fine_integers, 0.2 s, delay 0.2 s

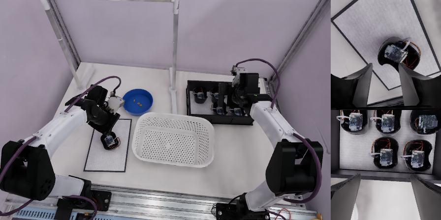R 433 -250 167, 72 9 -69, 12 -99 0, 78. L 268 275 105, 34 -9 -94, -45 -89 -7, 43. Camera -128 1 874, 56 3 -83, 9 -100 3
43254,-24993,16680,-28400,-1782,-12134,7758,26767,27498,10478,29932,-7304,5584,4309

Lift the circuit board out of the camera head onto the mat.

43252,-24995,16694,-28406,-1780,-12122,7662,25074,26925,10142,31145,6419,5870,4334
